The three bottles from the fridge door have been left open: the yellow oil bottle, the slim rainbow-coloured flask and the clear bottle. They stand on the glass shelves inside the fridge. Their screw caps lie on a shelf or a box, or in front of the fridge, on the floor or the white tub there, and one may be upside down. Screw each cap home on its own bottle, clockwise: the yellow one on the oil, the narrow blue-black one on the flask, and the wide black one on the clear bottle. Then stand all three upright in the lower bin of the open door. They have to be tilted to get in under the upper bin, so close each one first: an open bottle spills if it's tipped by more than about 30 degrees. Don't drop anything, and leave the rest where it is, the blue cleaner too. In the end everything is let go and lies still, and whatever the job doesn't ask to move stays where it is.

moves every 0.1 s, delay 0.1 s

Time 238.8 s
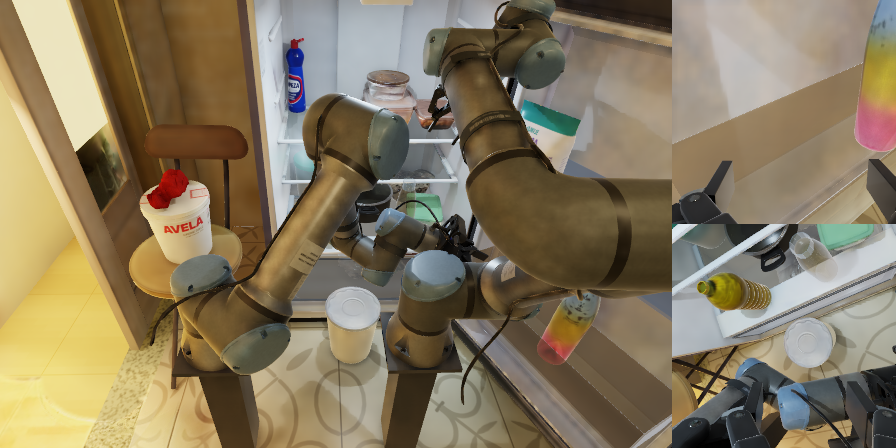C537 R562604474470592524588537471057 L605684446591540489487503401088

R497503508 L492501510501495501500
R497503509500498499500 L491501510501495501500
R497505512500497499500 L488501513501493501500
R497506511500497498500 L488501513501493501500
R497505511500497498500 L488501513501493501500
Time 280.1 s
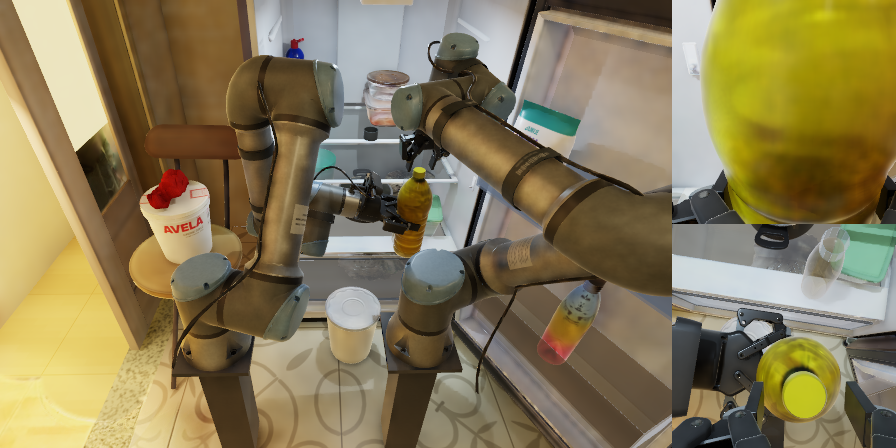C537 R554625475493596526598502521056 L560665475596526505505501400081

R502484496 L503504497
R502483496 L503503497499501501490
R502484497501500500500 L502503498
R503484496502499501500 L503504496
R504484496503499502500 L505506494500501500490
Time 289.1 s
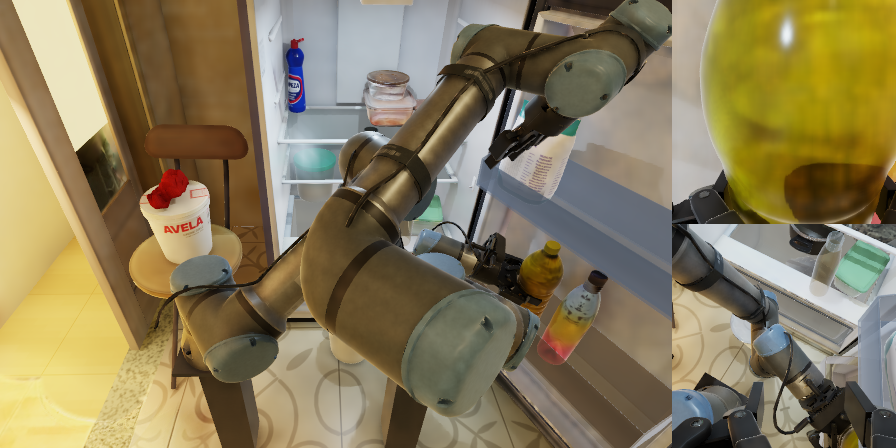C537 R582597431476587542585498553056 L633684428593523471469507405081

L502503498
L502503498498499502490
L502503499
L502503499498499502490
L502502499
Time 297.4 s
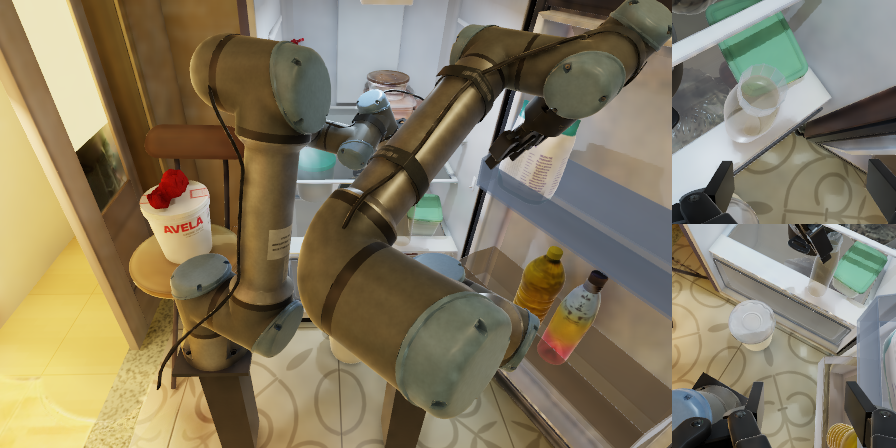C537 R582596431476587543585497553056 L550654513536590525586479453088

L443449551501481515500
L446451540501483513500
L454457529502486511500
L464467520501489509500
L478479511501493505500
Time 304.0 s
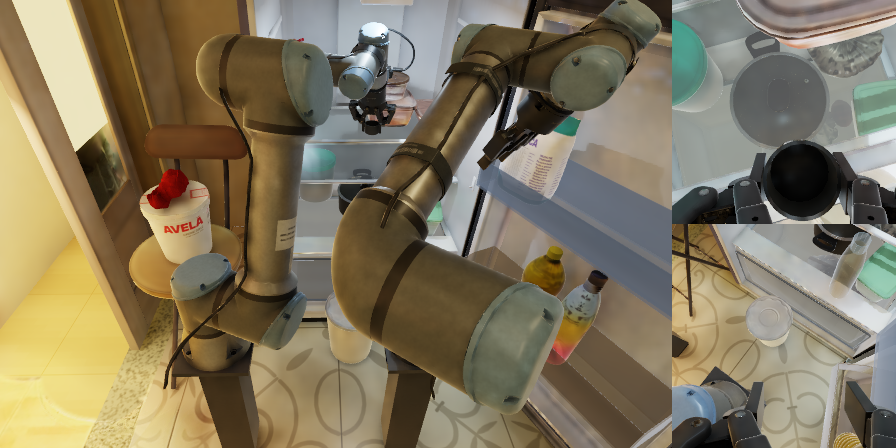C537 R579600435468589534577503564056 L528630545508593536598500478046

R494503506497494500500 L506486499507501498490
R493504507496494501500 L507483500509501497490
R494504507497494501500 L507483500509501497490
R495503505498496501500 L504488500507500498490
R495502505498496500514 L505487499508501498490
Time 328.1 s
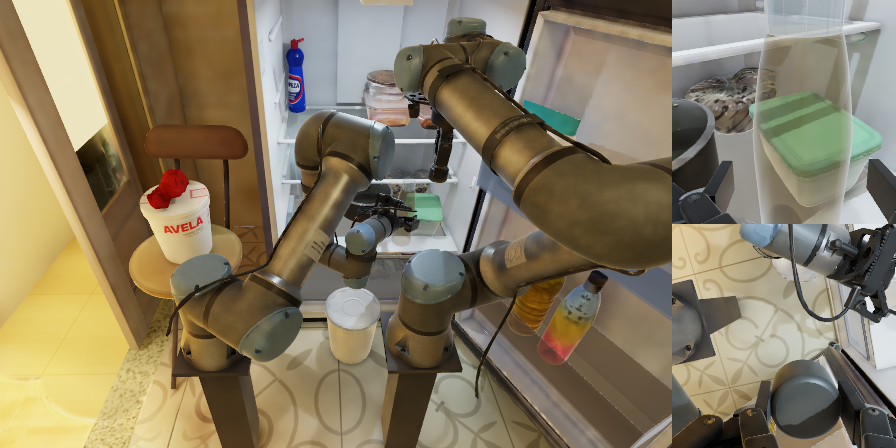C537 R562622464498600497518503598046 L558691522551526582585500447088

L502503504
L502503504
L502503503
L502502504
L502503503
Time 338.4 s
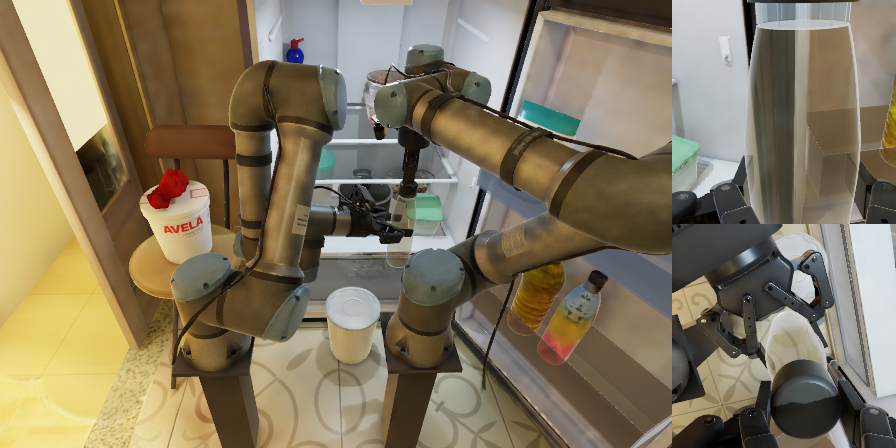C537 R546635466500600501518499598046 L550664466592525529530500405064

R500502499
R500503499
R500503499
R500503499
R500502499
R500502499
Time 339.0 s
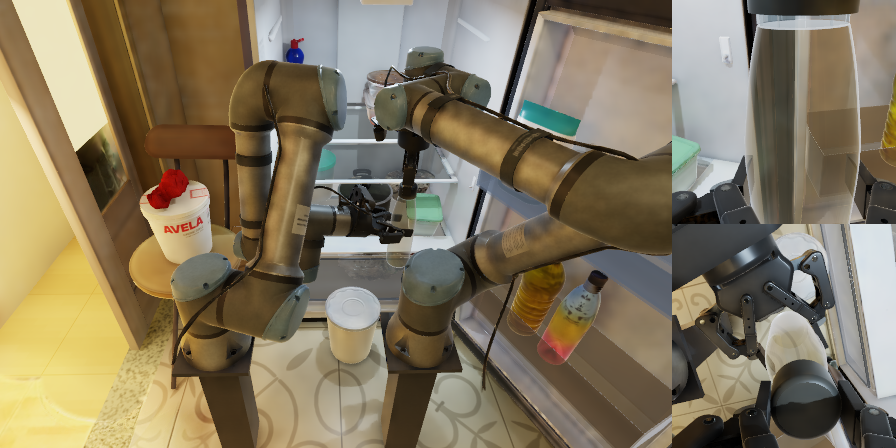C537 R546636466500600501518499598046 L550664466592525529530500405064

R500503500
R500503500
R500503499
R500502499
R500503499
R500503499
R500503499
R500502499
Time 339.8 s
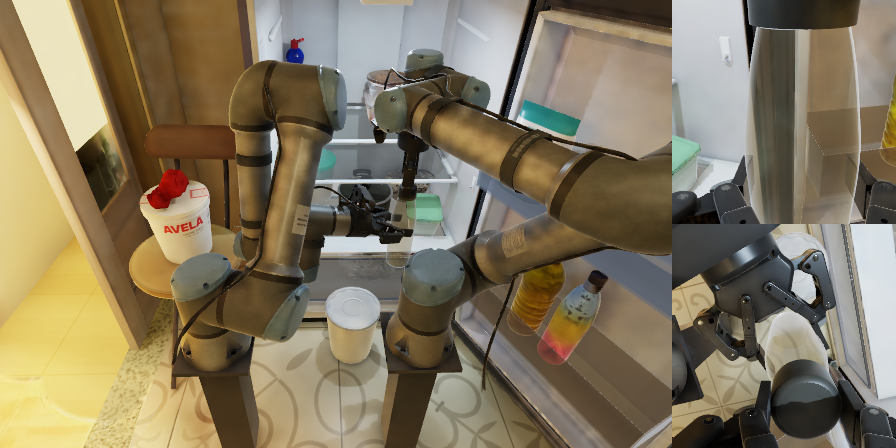C537 R546637466500600501518499598046 L550664466592525529530500405064

R500502500
R500503500
R500503499
R500504499
R500500500
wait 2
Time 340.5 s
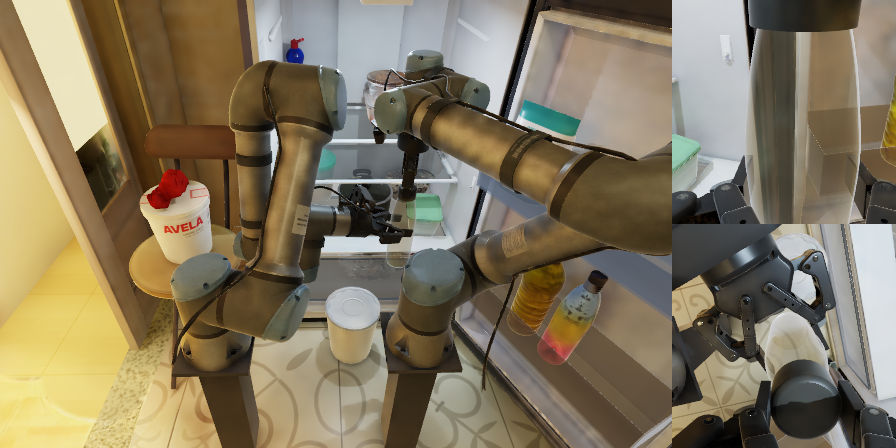C537 R546637466500600501518499598046 L550664467592525529530500405064

hold
R500501500501505500490
R500502500501511500490
R500502500501515500490
R500502500500515500490
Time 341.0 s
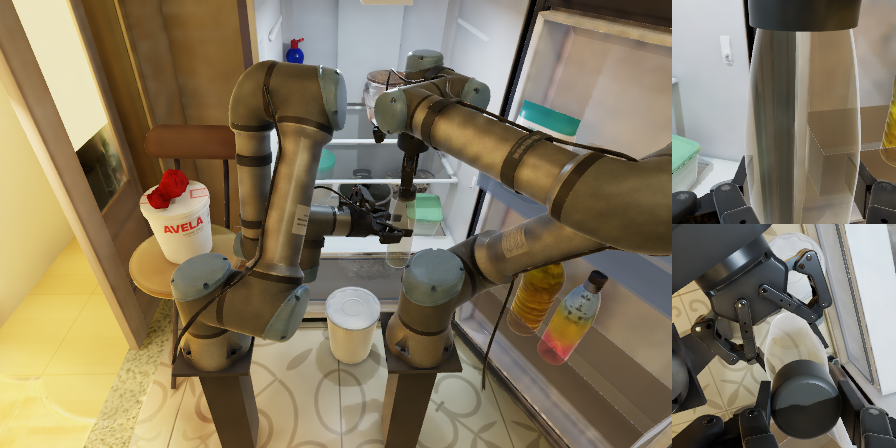C537 R546637466500600501529499596046 L550664467592525529530500405064

R500501500499515500490
R500501500499516500490
R500501500499516500490
R500501499500515500490
R501501499500515500490
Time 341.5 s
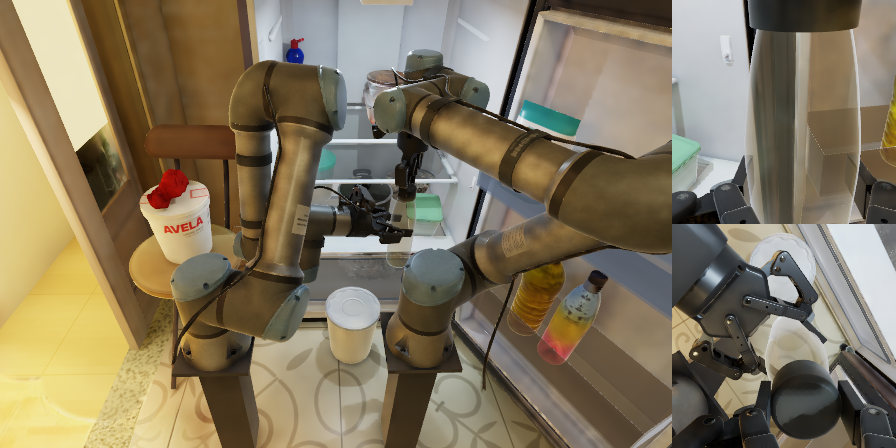C537 R546637466500600501551499586046 L550664467592525529530500405064

R501501499500515500490
R500501500500515500490
R500501500500515500490
R500501499500516500490
R500501499500516500490
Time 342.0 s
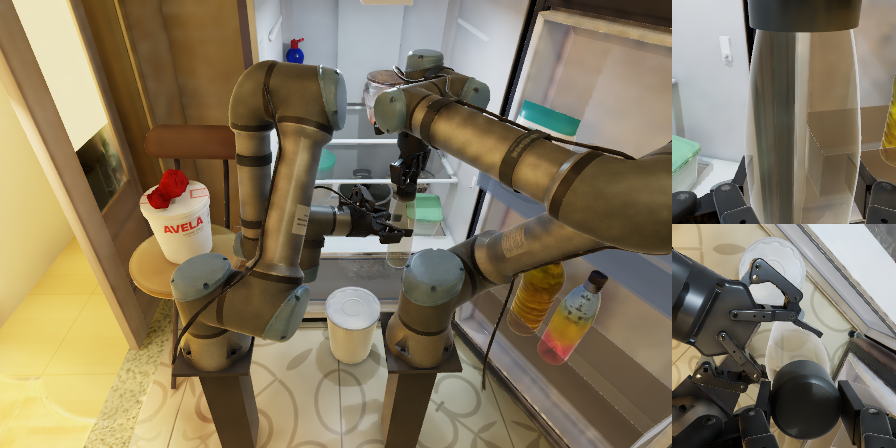C537 R546637466500600501570499572046 L550664467592525529530500405064

R500501499500515500490
R500501499500515500490
R500501499499515500490
R500501499499515500490
R500501499499515500490
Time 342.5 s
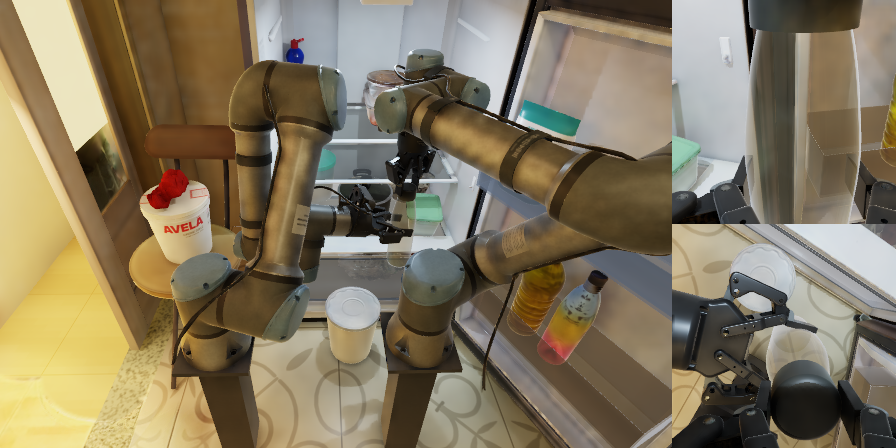C537 R546637466500600501585499553046 L550664467592525529530500405064

R500501499500515500490
R500501499500516500490
R500501500500515500490
R500501500500515500490
R500501499500515500490
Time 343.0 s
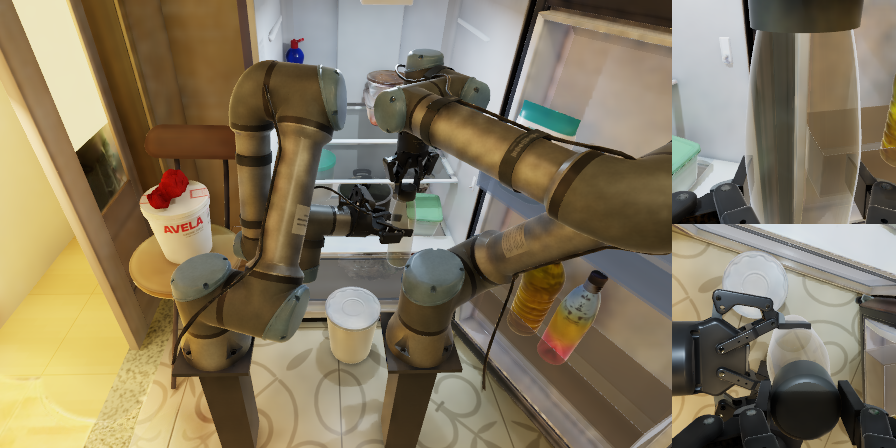C537 R546637466500600501595499532046 L550664467592525529530500405064

R500501499500516500490
R500502499500515500490
R500503499499515500490
R500500500500500500490
R500500500500500500490
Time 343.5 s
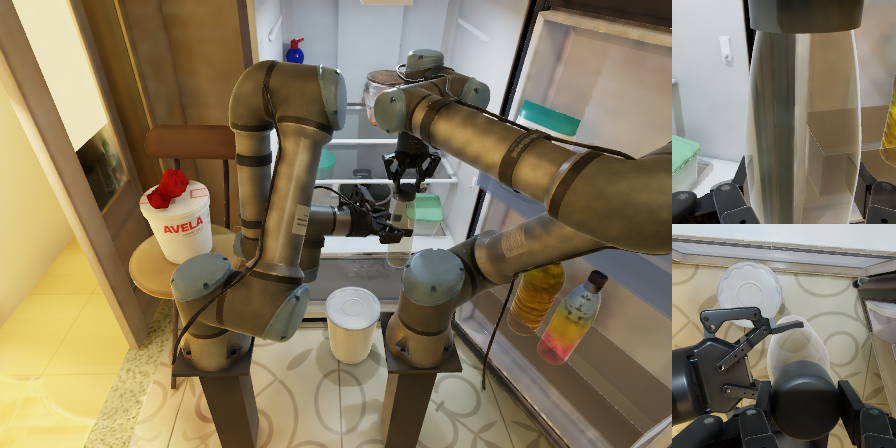C537 R546637466500600501599499511046 L550664467592525529530500405064

R500499500
R500499500500504500490
R500499500500503500490
R500498500500507500490
R500498500500510500490
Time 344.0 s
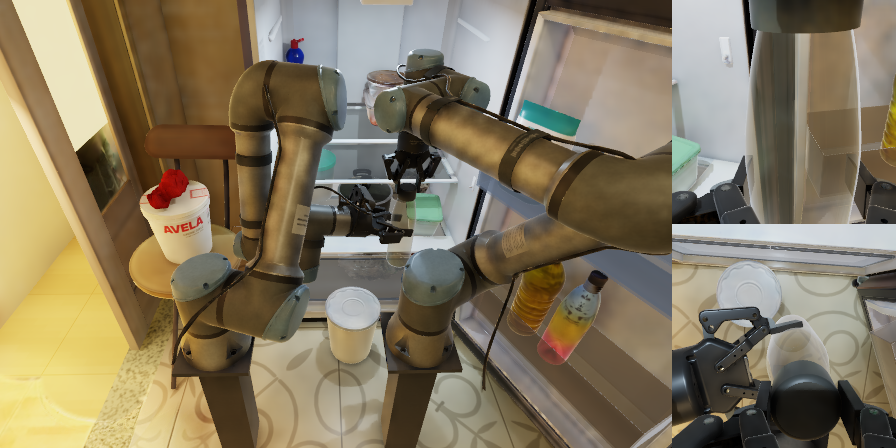C537 R546637466501600501600499510046 L550664466592525529530500405064

R499499500500510500490
R499499501501510501490
R499499501501510501490
R500500500500500500490
R500500500500500500490
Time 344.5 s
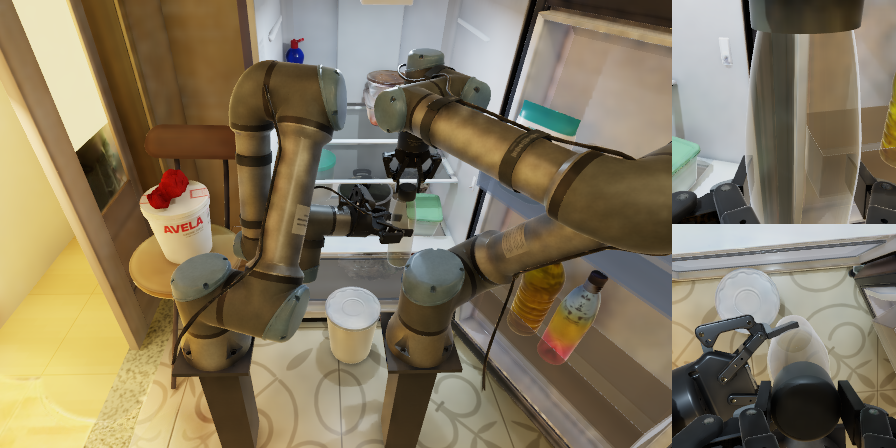C537 R546637466500600502600500496046 L550663466592525529530500405064

hold
hold
hold
hold
R500500500500500500525
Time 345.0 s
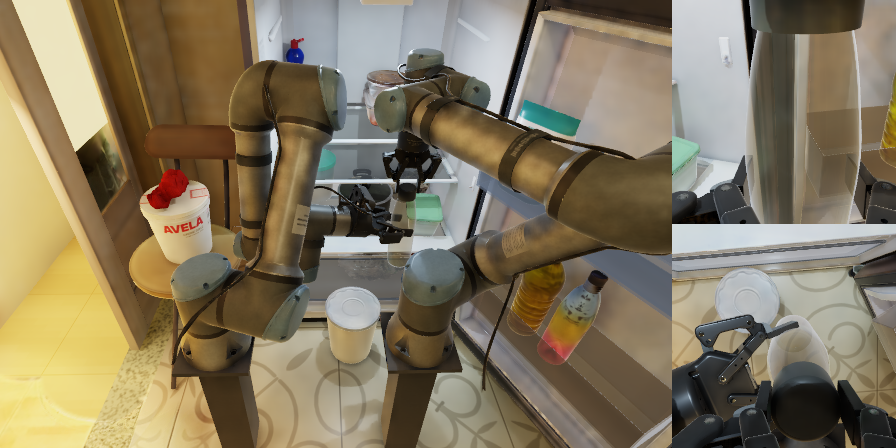C537 R546637466500600501600500497046 L550663466592525529530500405064

R500500500500500500525
R500500500500500500525
R500500500500500500518
R500500500500500500507
hold
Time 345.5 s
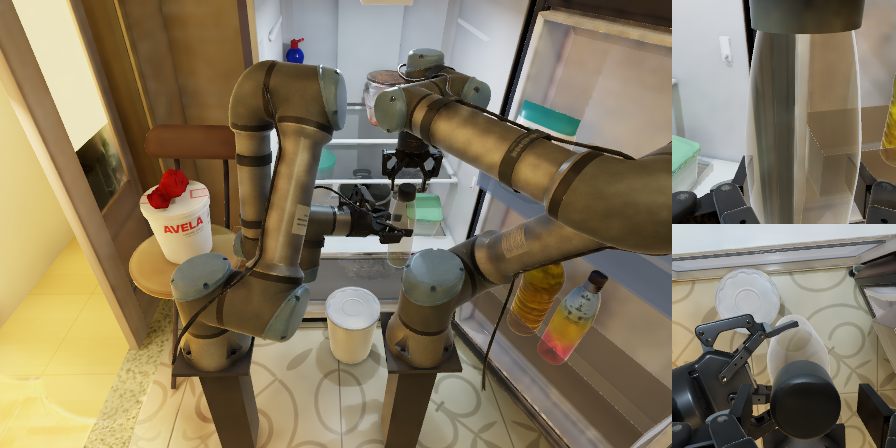C537 R546637466500600501600500497071 L550664467592525529530500405064

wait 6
R500494500 L501501500
R501488500 L502502499
R501483500501500501500 L502503498
R502483499 L503502498500501500490
R501483499 L503502498
R501483499501499501500 L503502498
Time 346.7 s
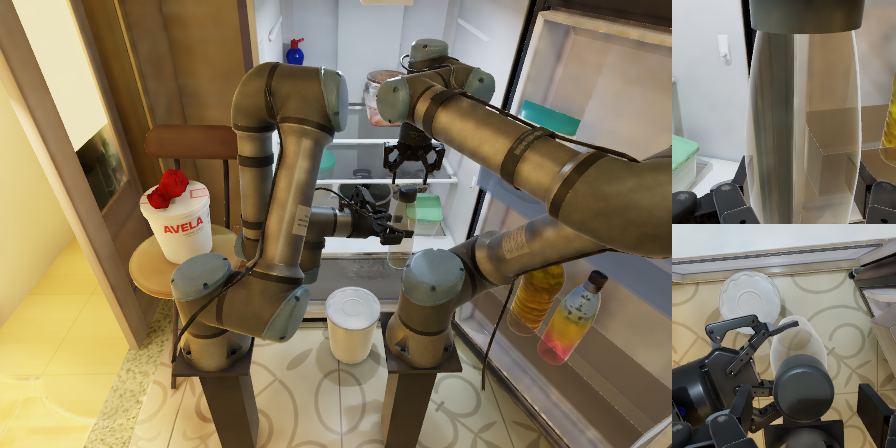C537 R547631466500600502600501497070 L551664466592525529530500405064

R501484500 L503502497500501501490
R502484499 L502502498
R501488500 L502501499
R502489499501499501500 L504503497501501500490
R504488499502499502500 L507505495501502500490
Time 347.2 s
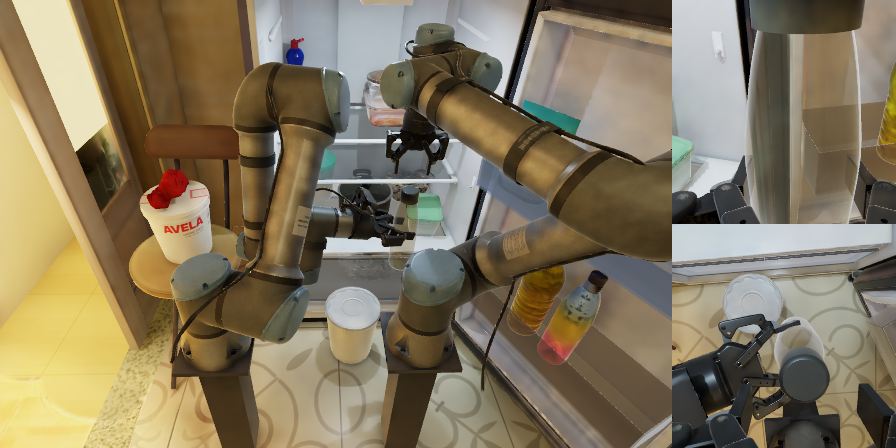C537 R547625466498600504600502498070 L552665465592526528529500404064

R506485497503499503500 L508507493501503500490
R505484498503499503500 L508506494
R505484498502499503500 L508506494500503500490
R505484498502499503500 L509506493500503500490
R506484497502499503500 L508506493500503500490
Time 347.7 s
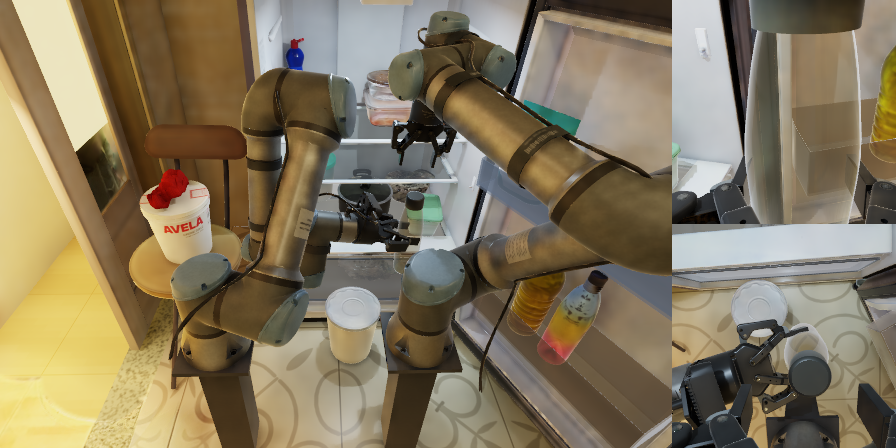C537 R550618465494599508600507499070 L556668463594526524525501403064

R505486498503499502500 L508505493501503500490
R506487496502499502500 L510502494502503499490
R507489494502498503500 L513500493504504499490
R509489493501498503500 L515498492505504498490
R509490493501497503500 L515498492505504498490
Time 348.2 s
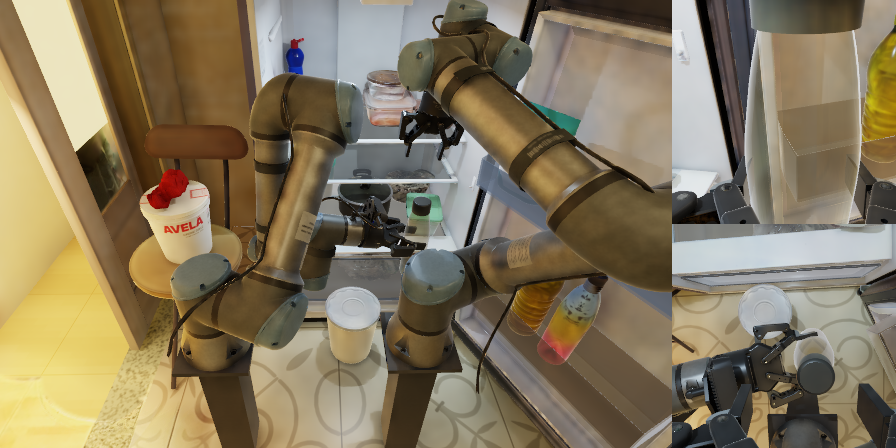C537 R553612463489599511599511502070 L561669459595524520520504402064

R508490493501498503500 L515498492505504498490
R507491493501498503500 L514499492504504498490
R507494494 L512495494505504498490
R506498494500498502500 L512492496506503497490
R506501493 L512488496507503497490
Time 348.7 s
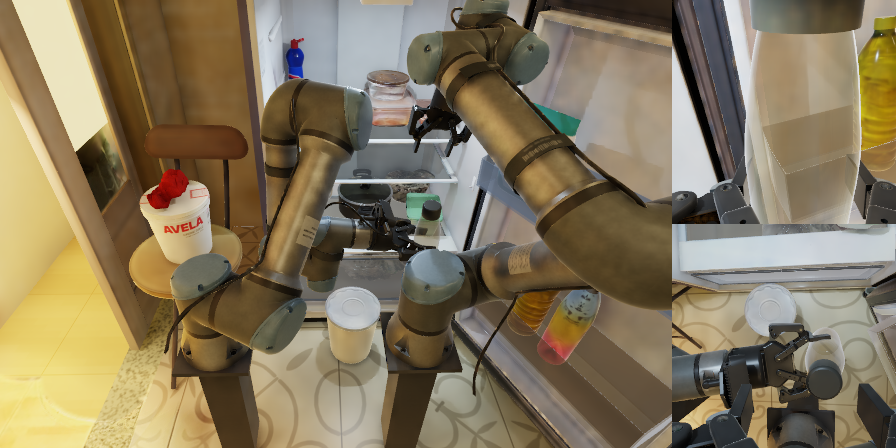C537 R556609461485598512599514504070 L567668457597519516514511402064

R505502493499497502500 L513487496507503496490
R506502493 L512488496507504496490
R505502494499498502500 L511489496506503496490
R505500494 L511492495506503497490
R506499494500498502500 L512492494505503497490
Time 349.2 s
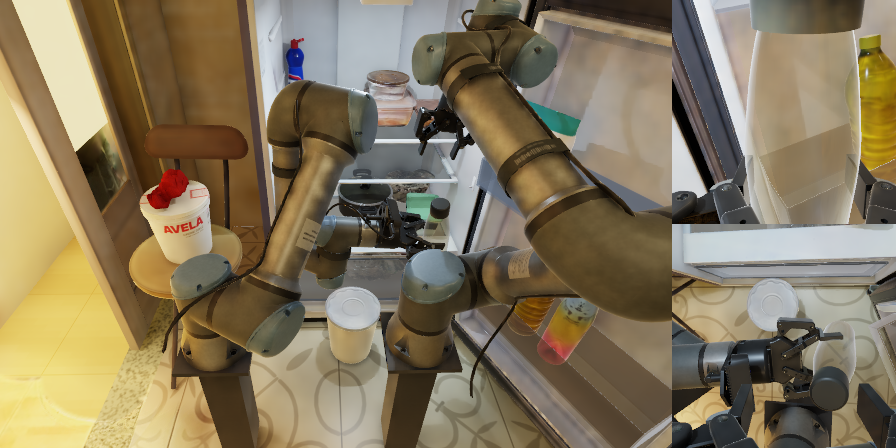C537 R558609458482598511598517507070 L572663455598512513511520403064

R507497493501498502500 L514492494506504497490
R507496493501498503500 L514492493506504496490
R506496493501498502500 L514492493506503496490
R505496494501498502500 L512493494505503497490
R505496494 L512494495505503497490
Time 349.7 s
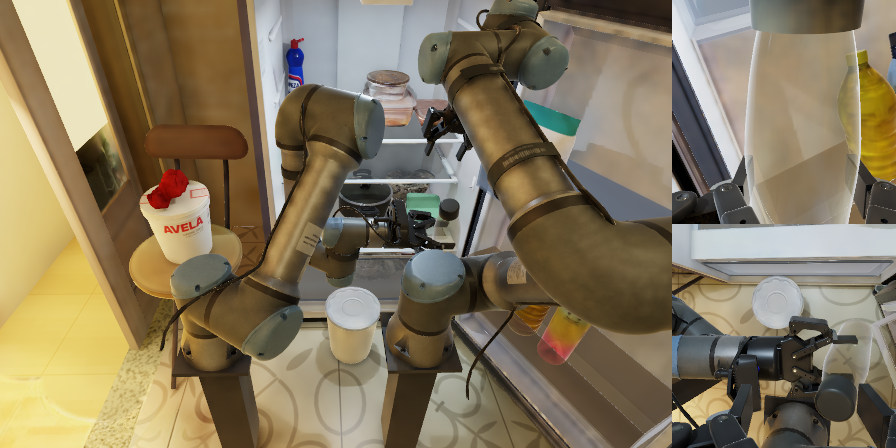C537 R561608455479597511597520510070 L578659452599505509507528404064

R506496494502499502500 L513494494505503497490
R507496493502499502500 L515494493506503496490
R507497493503499502500 L515494493505503497490
R506497493502499502500 L514495494506503496490
R506497493502498502500 L514494493506503496490
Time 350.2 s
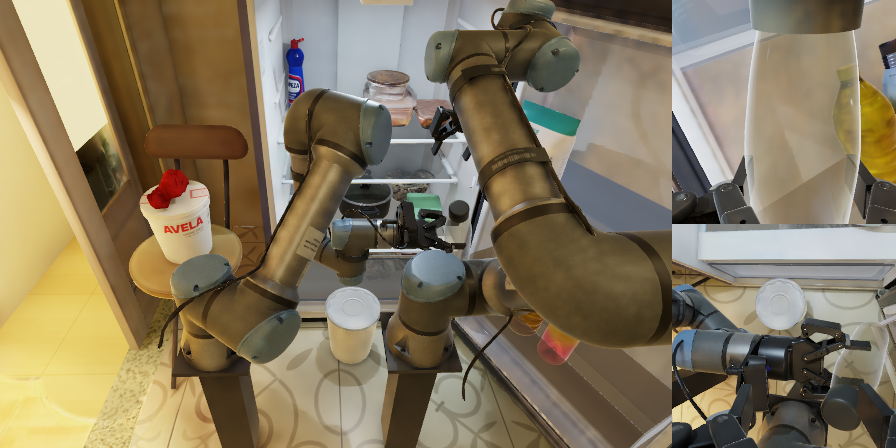C537 R564606452476596514597523512070 L584657450600500504504536407064

R505497495 L511496494504502497490
R505498494501499501500 L512497495503502498490
R505498494502499501500 L513499496504502497490
R507497492503499501500 L516499496505502496490
R507497492503499501500 L516499495505502496490
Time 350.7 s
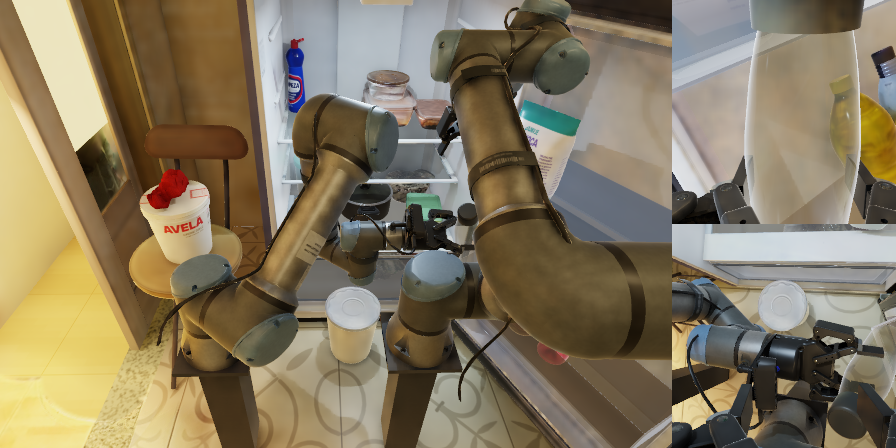C537 R567605450473595517596524515070 L590655448600494501503543410064

R507497492502499501500 L516499494504502497490
R506497492502499502500 L516499495504503497490
R506497492502499502500 L515499495504502497490
R506497493503499501500 L514503497503501497490
R506497493503499500500 L514507497502500498490
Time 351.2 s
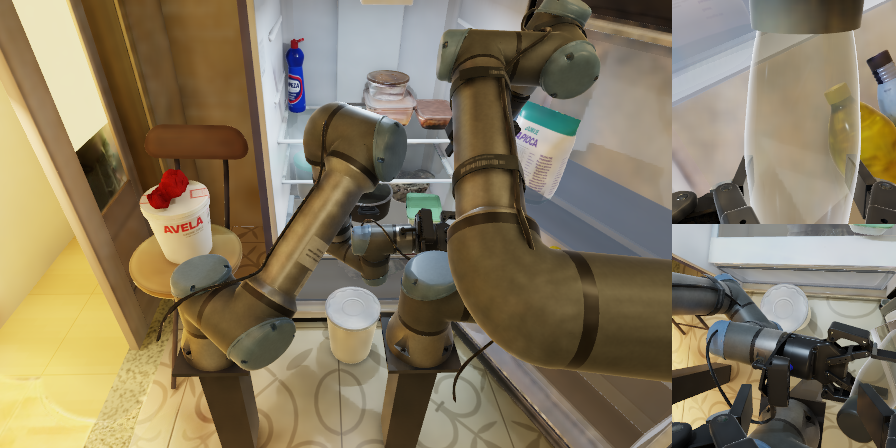C537 R570604446471594520595526517070 L597655445599490497502548412064

R506496492503499500500 L514510499
R506497492503499501500 L514510499501500499490
R506496492503499501500 L513510499
R506497492504500501500 L513510499502500498490
R506497492503500500500 L513510499
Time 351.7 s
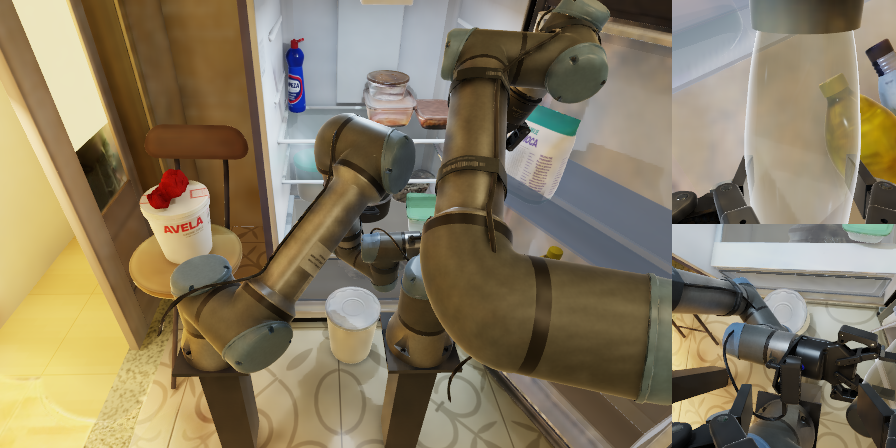C537 R573602443470592524595526519070 L603660445599488497503549413064

R505497493503500500500 L511508500
R505497494502499500500 L510509502498499501490
R505497494503500500500 L509511504495498502490
R505497493503500500500 L509514506493497503490
R505498493503500500500 L509513506493497503490
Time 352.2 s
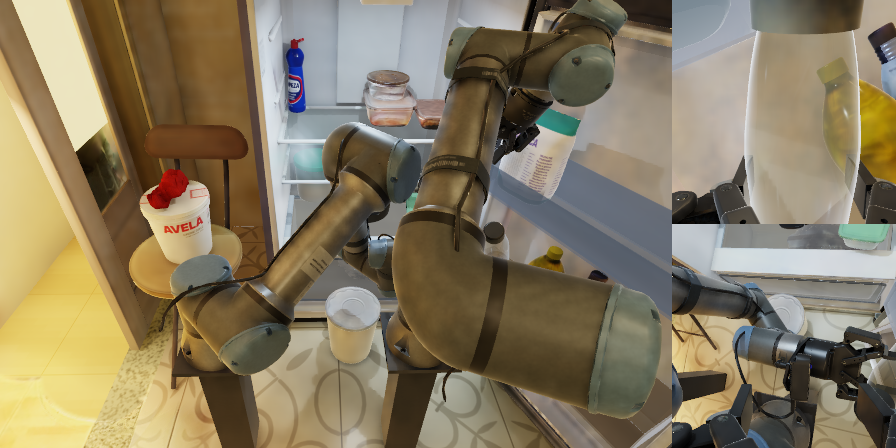C537 R575601440470591529595525520070 L607664446599489499504546411064

R505498493503499500500 L509513507494497503490
R505497494503499499500 L508511505495498503490
R504497494503500499500 L507511507493497504490
R504497494503500499500 L507510508490496505490
R505497493503500499500 L508511510488495506490
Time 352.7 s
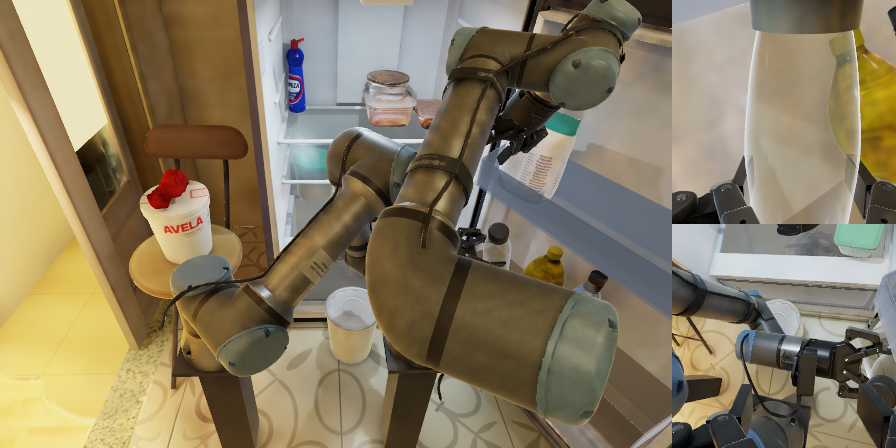C537 R577599437471590533595523521070 L611670449600495505507536407064

R504498495 L506507508491496504490
R504497494503500499500 L507505509491495505490
R504497493504500499500 L507504510489494506490
R505497492504501499500 L508504510488494506490
R505498493503500499500 L507504508490495506490
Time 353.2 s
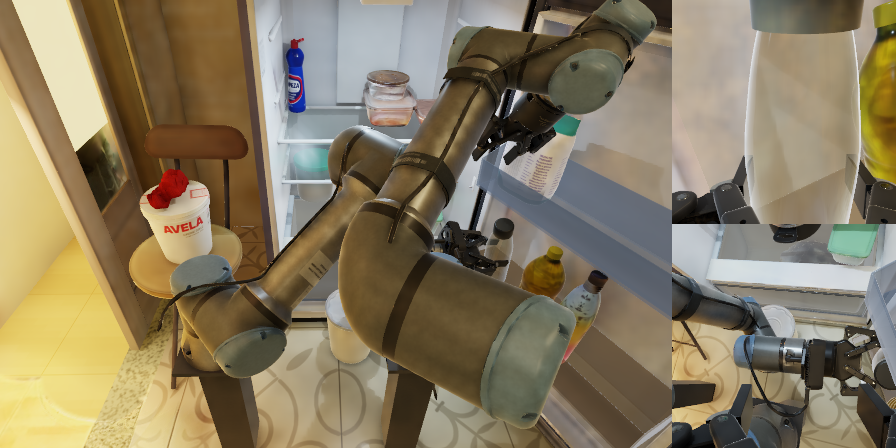C537 R580598434473588538595520522070 L614674454599505513512520403064

R504498494502500499500 L507505506491495506490
R504497494503500498500 L507505505491495506490
R503497495 L507505504492496505490
R503498496 L505505503494497504490
R502499497 L504505501496498503490
